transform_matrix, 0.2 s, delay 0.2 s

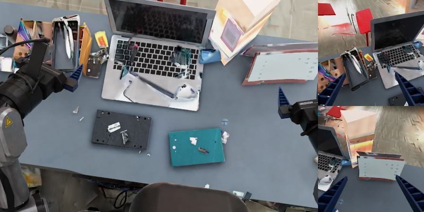R 437 -316 270, 79 21 -57, 27 -96 3, 101. L 434 311 255, 77 -23 -60, -28 -96 1, 101. Camera 143 12 1163, 22 3 -98, 14 -99 0
right matrix: 0.544 0.273 0.793 0.437 0.180 -0.961 0.208 -0.316 0.819 0.029 -0.572 0.270; gripper: 0.101
left matrix: 0.576 -0.283 0.766 0.434 -0.159 -0.959 -0.234 0.311 0.801 0.013 -0.598 0.255; gripper: 0.101

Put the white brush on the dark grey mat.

left matrix: 0.537 -0.437 0.722 0.440 -0.334 -0.896 -0.293 0.313 0.775 -0.084 -0.627 0.249
